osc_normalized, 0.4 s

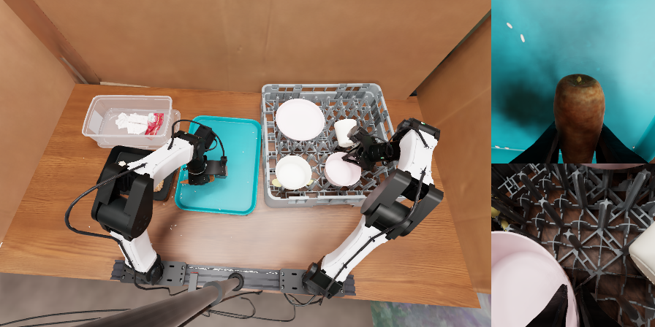R 398 -368 131, 19 56 -81, 82 -55 -18, 7. L 316 136 52, -8 0 -100, -98 -18 8, 27. Camera 35 -36 872, 40 2 -92, 6 -100 1

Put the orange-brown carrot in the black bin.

[0.003, -0.005, 0.013, -0.008, -0.011, -0.001, 1.00, 0.000, -0.001, -0.004, 0.002, -0.001, -0.003, 0.81]
